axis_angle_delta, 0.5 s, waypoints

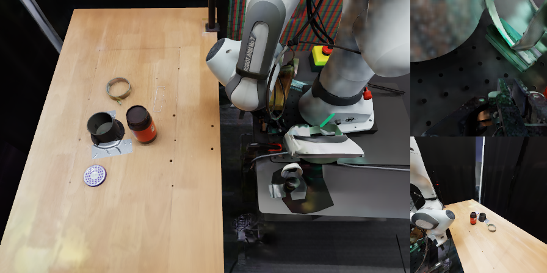R 116 73 17, -66 22 -72, 29 96 2, 14. Camera 323 466 747, 4 -44 -90, -100 -7 -1

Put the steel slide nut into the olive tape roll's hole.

position: 0.0 0.0 1.0; rotation: -0.06 0.03 1.00 19.1; gripper: 2.9
